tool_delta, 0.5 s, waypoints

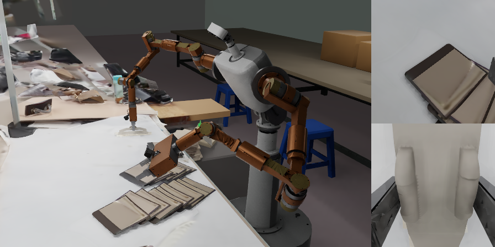R -322 817 2169, 0 100 0, -17 0 99, 41. L -156 608 1189, -80 59 11, 5 -13 99, 77. Base. Head -8 57. Camera 862, 0 34 94, 100 0 0

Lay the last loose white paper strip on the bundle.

R500501515500500500512 L500499501500500500477 B500500500 E500500
